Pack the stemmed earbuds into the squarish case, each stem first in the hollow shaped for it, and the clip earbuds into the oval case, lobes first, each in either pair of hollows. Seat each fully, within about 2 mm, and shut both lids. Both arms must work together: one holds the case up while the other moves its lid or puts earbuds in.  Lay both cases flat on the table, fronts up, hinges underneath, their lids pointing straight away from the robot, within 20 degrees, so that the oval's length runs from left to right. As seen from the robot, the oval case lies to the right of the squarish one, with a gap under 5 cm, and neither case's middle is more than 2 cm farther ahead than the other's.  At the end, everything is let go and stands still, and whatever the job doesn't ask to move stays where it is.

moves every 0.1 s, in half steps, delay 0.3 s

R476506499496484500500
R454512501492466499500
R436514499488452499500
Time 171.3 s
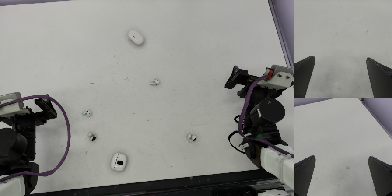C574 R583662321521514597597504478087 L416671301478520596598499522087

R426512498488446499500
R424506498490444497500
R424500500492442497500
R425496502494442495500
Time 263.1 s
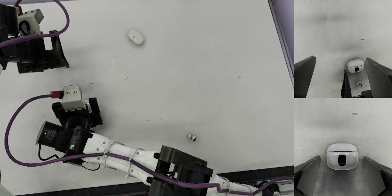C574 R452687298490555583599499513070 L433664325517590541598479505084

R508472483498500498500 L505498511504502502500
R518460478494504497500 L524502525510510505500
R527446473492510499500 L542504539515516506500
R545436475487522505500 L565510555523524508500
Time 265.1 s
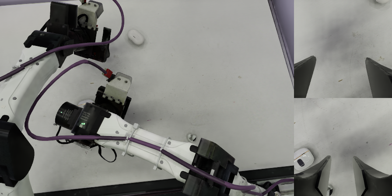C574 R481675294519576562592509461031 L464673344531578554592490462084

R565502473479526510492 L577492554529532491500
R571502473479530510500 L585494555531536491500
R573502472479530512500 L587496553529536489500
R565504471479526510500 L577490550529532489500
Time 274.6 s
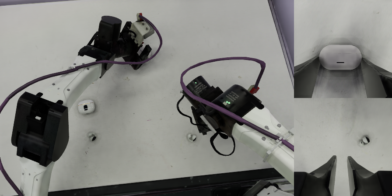C574 R544669284521596520528514405017 L502688348569557544554499416069

R516498498499518524500 L576428430526544485490
R514498497499516524500 L576430430524544484490
R510496499499516524500 L576430428524544484490
R510496501502514522500 L576432428522544482490
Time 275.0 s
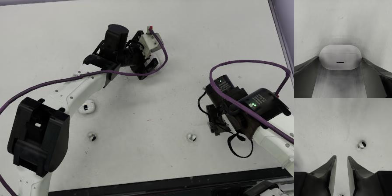C574 R552668283517597518515515402017 L511685338578552534539502408069

R508496503502514522500 L574434427520544482490
R506498503502512522500 L576438428520544482490
R506496505502512522500 L578440428518544482490
R503496506502510522500 L578440426518544482490
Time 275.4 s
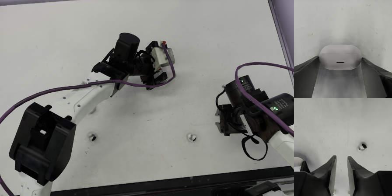C574 R558667282512598517502517401017 L521683327585548521522505403069

R495498506502506520500 L558444446516534484490
R493498507504504521500 L558446446514534483490
R493498507504506521500 L562448446514534483490
R499496510506508521500 L573448439512538481490
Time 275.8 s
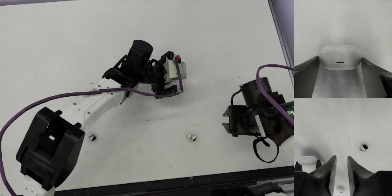C574 R562666281508598517491517402017 L531682317590544507505508400068

R495494512504506519500 L563450452512532483490
R493494511506506519500 L568458449510534483490
R495494512506506521500 L566474447508534485490
R499494512508508523500 L573484439505538487490
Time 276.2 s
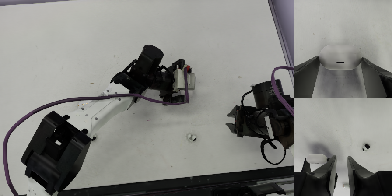C574 R565666281504598518483518403017 L539679309592540497492511401068

R495494513506506519500 L558494448503532490490
R490494515508504519500 L562496442501532490490
R490496517508506521500 L560496442499532492490
R494496517510508521500 L564494446499532490490
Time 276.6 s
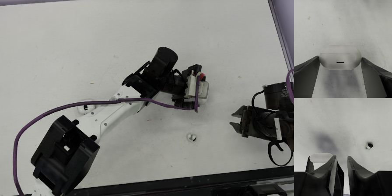C574 R568665281500598519475519405017 L549675303593534486480517403068

R492494517510506519500 L547496455499526494490
R490492521512506519500 L539498458499524494490
R491492525512506519500 L532498465498522496490
R495494526512510519500 L533494471499520494490
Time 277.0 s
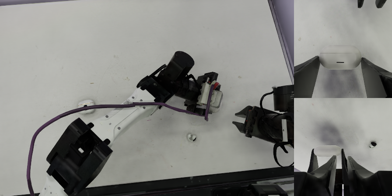C574 R569665281496598521468519407017 L559674297592531476469519407068

R491494525512506517500 L527498473498518496490
R486502523510504515500 L515500473496514498490
R483506524509502513500 L508500479496512498490
R483512524507502513500 L501500486496510498490
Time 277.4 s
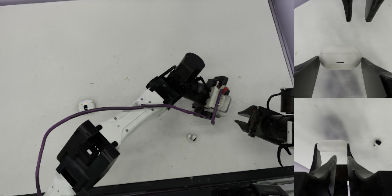C574 R571665282493597525462520410017 L565673293591529470463521410068

R483512524507502513500 L501498488498508498490
R483514524505502513500 L501498490498508498490
R483516524505502513500 L503498490498508498490
R484512522505502511500 L503498492498506498490
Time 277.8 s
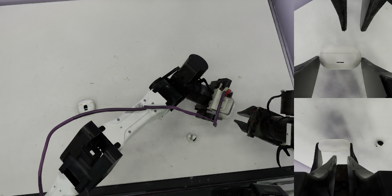C574 R571667283492596526461521410017 L566673292590528468461521410068

R484508522505502511500 L501500494
R484500520505502511500 L499504494
R486498521503500510500 L498502496
R486498519503500510500 L500504498
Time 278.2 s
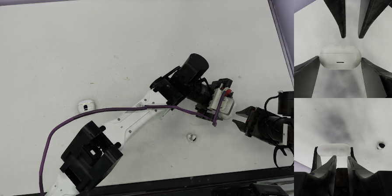C574 R571669283492596527459521411017 L567673291590527466460521411068

R484498516503500510500
R486496517503500508500
R491494513503500506500
R495496508
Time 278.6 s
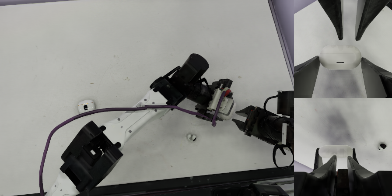C574 R570670284491596527458521411017 L567673291590527465459521411068

R498496504
R500496502
R500496502
R502496502
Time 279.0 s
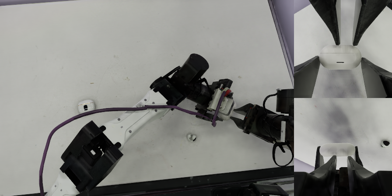C574 R569670286488595528457520412017 L567673291590527465459521411068

hold
R502496502
hold
hold
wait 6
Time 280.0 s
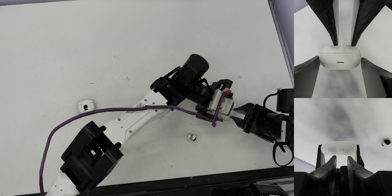C574 R569669286488595528457521412017 L567673291590527465459521411068

hold
R493502505
R487502513
R482504518
R482508522
R494514519
R504520517
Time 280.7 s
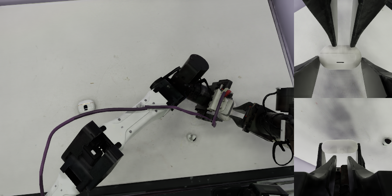C574 R568669287487595528458520412017 L567673291590527465459520411068

R515522510
R522528502
R519530494
R517534488
